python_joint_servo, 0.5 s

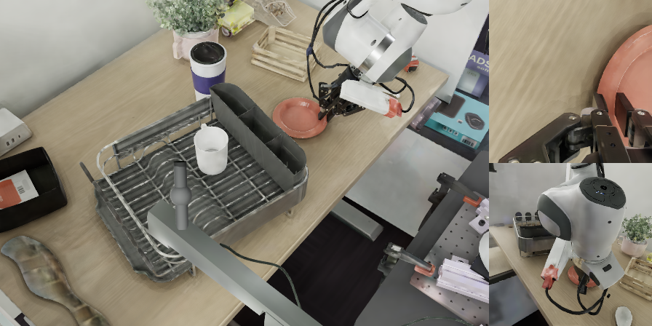R joints -5 24 -4 -134 79 162 -30, 521 -87 18, 33 24 -92, 74 53 40, 16. Camera 102 780 988, 38 -50 -78, -78 -63 2
arm.servo_j([-0.093, 0.427, -0.063, -2.337, 1.372, 2.823, -0.532])
arm.gripper.move(0.016)

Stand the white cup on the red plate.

arm.servo_j([-0.096, 0.421, -0.059, -2.341, 1.380, 2.825, -0.541])
arm.gripper.move(0.030)
